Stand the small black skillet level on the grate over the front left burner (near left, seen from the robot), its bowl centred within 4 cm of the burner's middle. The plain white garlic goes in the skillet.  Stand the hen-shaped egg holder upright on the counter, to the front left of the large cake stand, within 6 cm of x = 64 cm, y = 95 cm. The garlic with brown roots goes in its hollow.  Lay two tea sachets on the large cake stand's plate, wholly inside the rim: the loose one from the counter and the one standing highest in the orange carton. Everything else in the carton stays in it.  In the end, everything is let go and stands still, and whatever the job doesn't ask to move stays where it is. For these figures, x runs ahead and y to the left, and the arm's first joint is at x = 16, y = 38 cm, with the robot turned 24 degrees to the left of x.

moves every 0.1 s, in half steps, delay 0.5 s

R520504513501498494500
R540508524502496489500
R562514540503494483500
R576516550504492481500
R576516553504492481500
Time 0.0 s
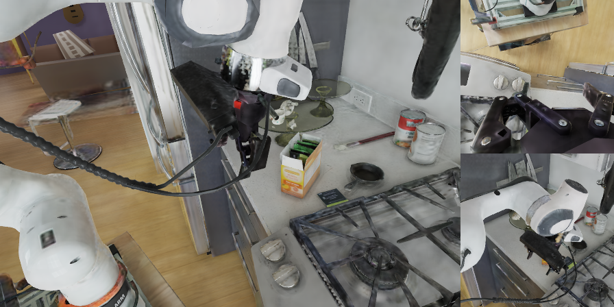C533 R496572355474596514456476586086e398505316

R578516554506492480500
R582514556506492480500
R582512556507490478500
R585510557507490478500
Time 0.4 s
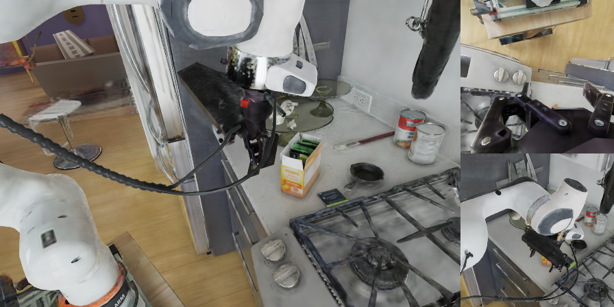C533 R502573358480597515454477586086e400505316

R586510558507490478500
R588508557506490480500
R588508557506490480500
R592508559505490478500
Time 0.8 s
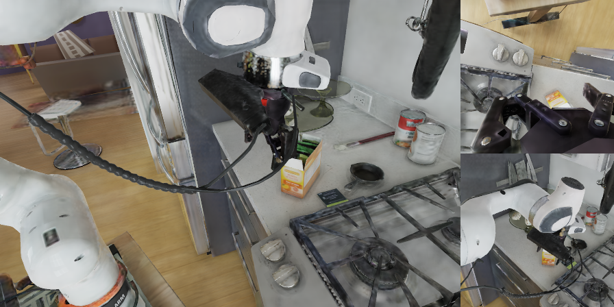C533 R513577366490598516449481584086e405503319

R591508558505490478500
R591508558506490477500
R592508559507490478500
R587508556506490480500
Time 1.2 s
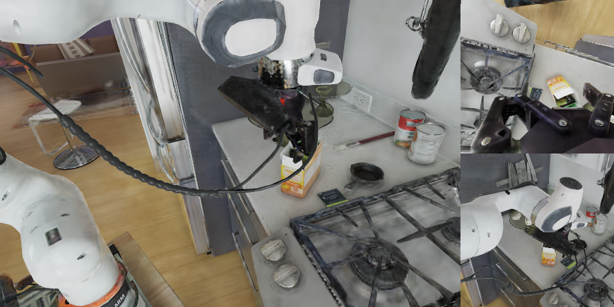C533 R524579373501598519444485582086e410502322

R566504543505492485500
R559502535503494486500
R552498533504494488500
R551496531504494488500
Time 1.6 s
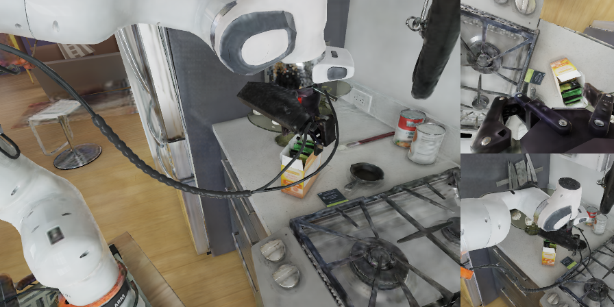C533 R538582382513597522440490579086e417501327

R546496530503494491500
R541498526503494491500
R533498521503494493500
R531496518503494493500
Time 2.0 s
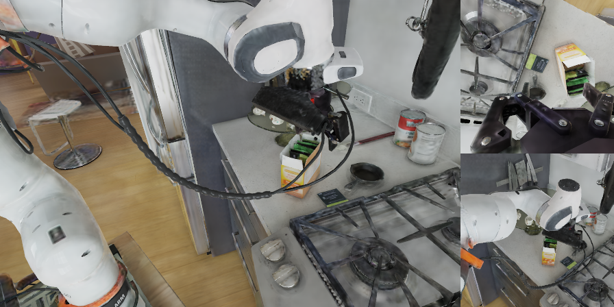C533 R545584387519595523438493578086e422501331

R528494517503496493500
R529494519503496493500
R529496519503496493500
R525496517503494493500
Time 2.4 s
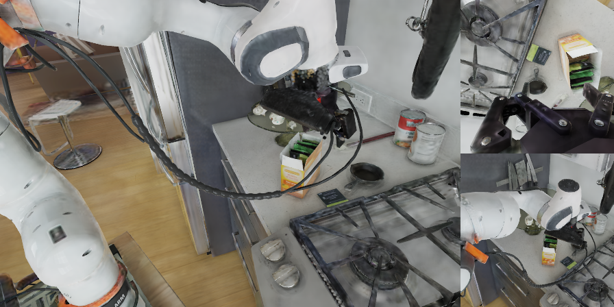C533 R551585390523594524436496577086e425501333

R522496512502496496500
R518494510
R515492509
R514492507
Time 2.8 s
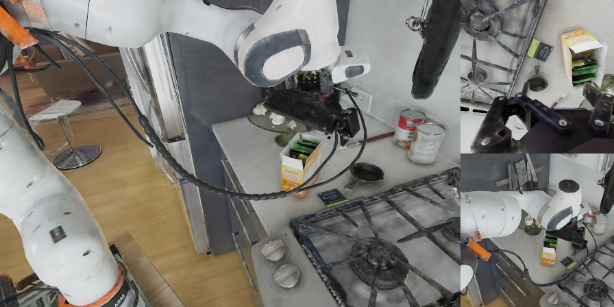C533 R553585392525594525436497577086e426501335

R512492507
R511494505
R508496504
R504498502
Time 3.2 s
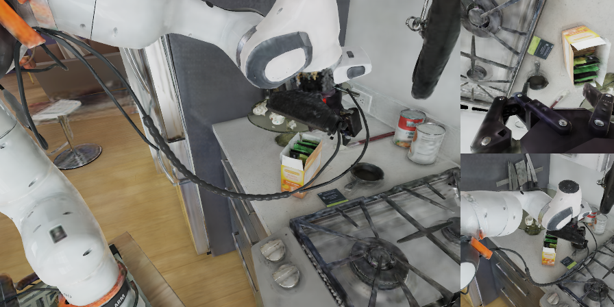C533 R554586392526593525435497576086e427501336

hold
hold
hold
hold
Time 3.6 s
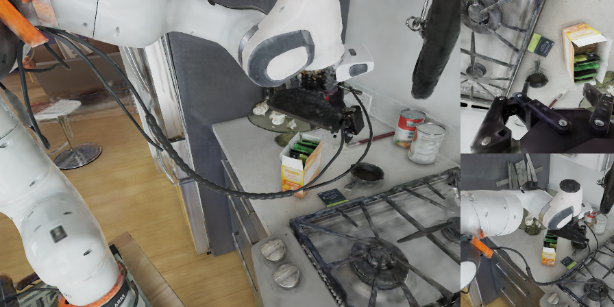C533 R556585393526593526435497576086e428501336

R509498513496492501460
R520498527493484500460
R536492548487474502460
R549488564481468503466
R545488554483474504475
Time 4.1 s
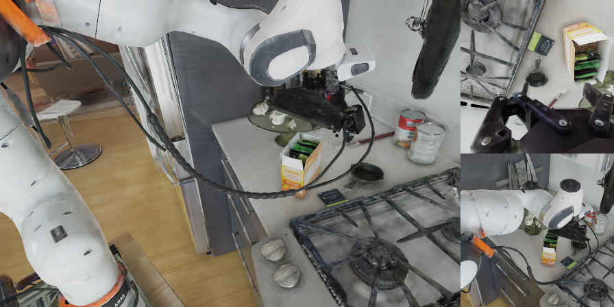C533 R556584393526593526434497575086e429502337

R553498559482472505484
R558508560479468504493
R549510549482472505500
R552530550480470506500
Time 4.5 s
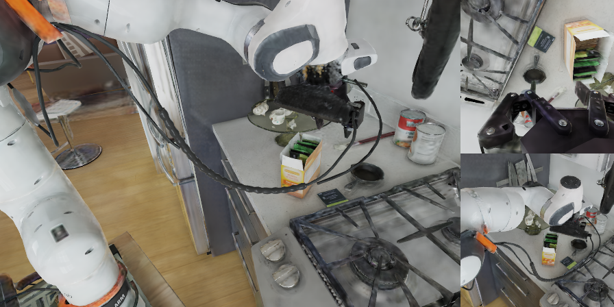C533 R558583398525593526428500569060e431502339

R551546548479468504500
R544544538482472505500
R541560530482472505500
R539570522480468506500
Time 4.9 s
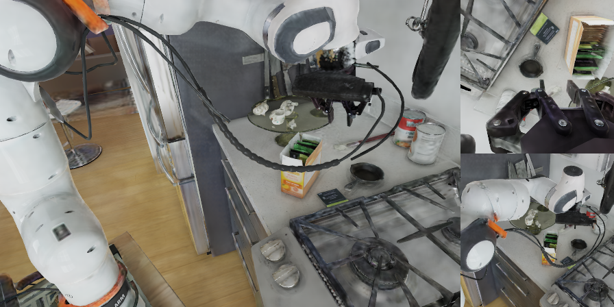C533 R565582406521595521418506557040e440505348

R530560514483474504500
R529566507483472504500
R525566502483472504500
R524562496483472504500
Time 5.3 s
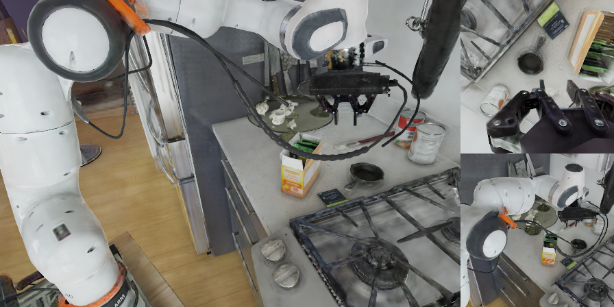C533 R571588414518597515410510543040e449510357

R522556493483476504500
R518546491485480503500
R514536488487484502500
R511528488488486500500
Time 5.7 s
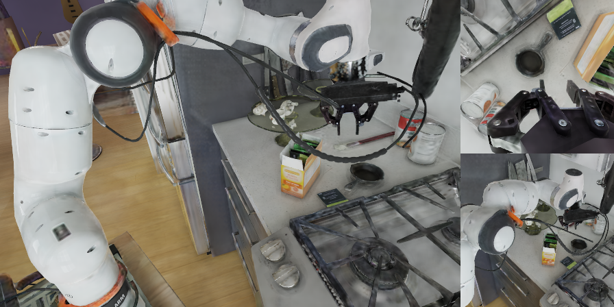C533 R575599418515598510405512527040e455516363

R511520488491490501500
R511514488491492501500
R511514488493494500500
R510514486493494500500
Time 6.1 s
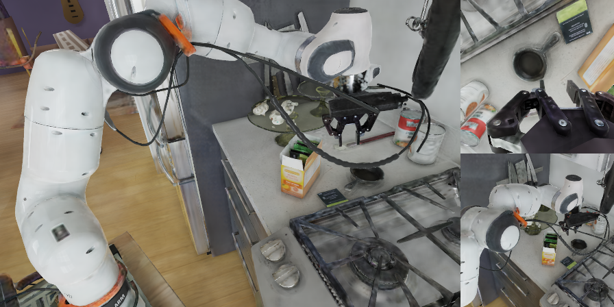C533 R577608419513599505402512514040e460521367

R508516487494494502500
R508514487494494502500
R508508487496496501500
R508504487
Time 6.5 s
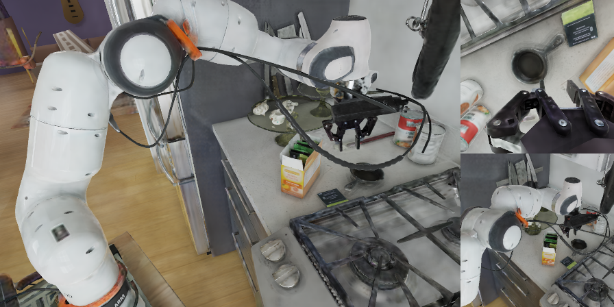C533 R578612419512599503401512508040e461522368

R508500487
R507498488
R507496488
R507498488
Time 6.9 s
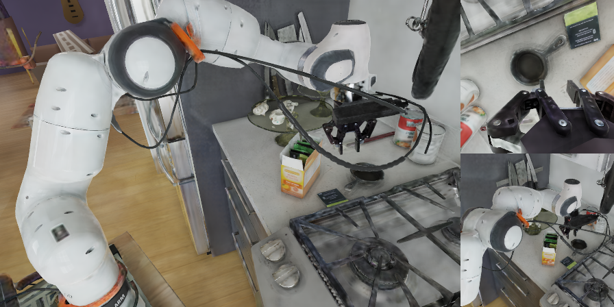C533 R578614419512599501401512504040e462524369

R505498489
R503498493
hold
hold
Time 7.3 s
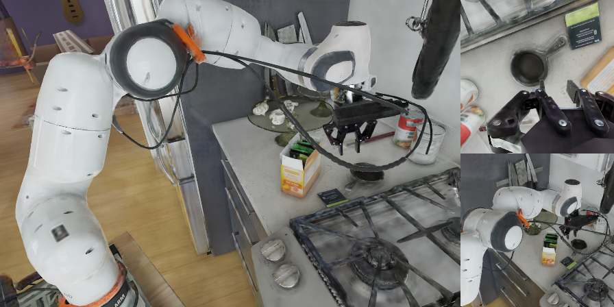C533 R578615418512599501401512503040e463524369

R496500501
R496500501
hold
hold
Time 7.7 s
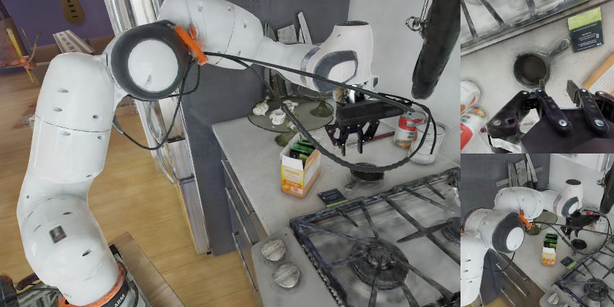C533 R580615417512599500401512502040e463524368

hold
hold
R504524499500502500488
R510548501500504500488
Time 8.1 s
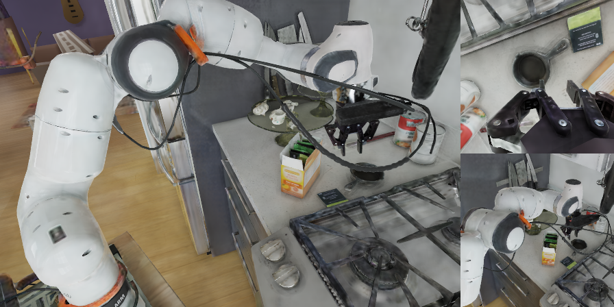C533 R579615417512599500401512503040e463524368

R514570500500506500491
R520584501501506497500
R524582503
R522574505
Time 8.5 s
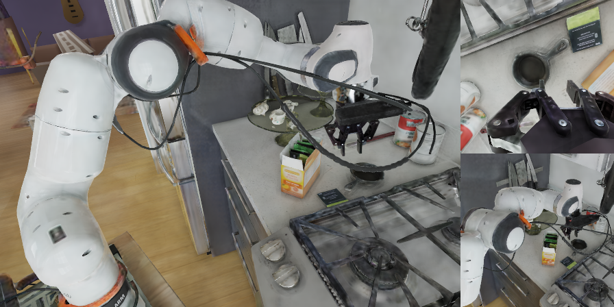C533 R579615417512599500401512504038e464525368

R518556505
R513542506
R512530507506502498500
R512526507506502498500
